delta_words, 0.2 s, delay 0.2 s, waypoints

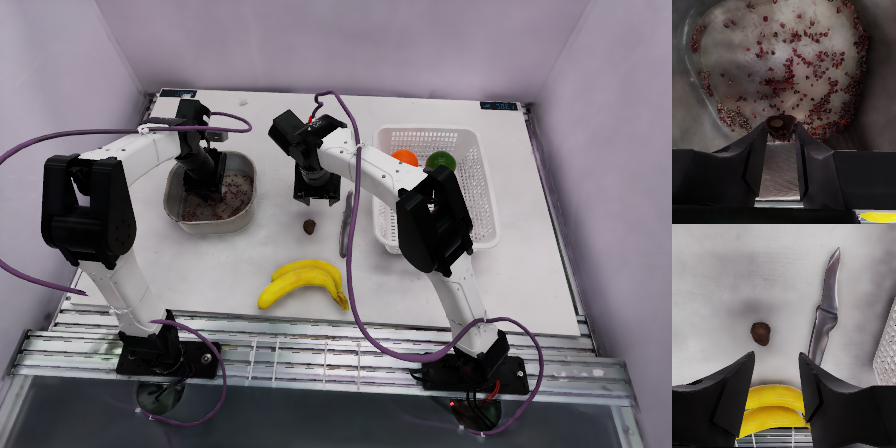R -45 728 511, 3 92 38, 100 -1 -6, 46. L -304 764 546, 2 96 28, 100 1 -9, 29. Camera 821, -1 85 52, 100 1 0

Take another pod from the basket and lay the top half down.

R right 25 up 42 away 1 tipaway 1 open 1 L left 3 near 12 tipnear 7 cw 1 tipleft 1 close 3
